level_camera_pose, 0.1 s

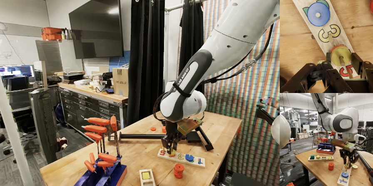R 146 435 579, 0 100 0, -77 0 -63, 35. Camera 475, -1 24 97, 100 3 0
R536609395500600500423500437035

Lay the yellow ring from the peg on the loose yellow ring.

R536609395500600500422500437000
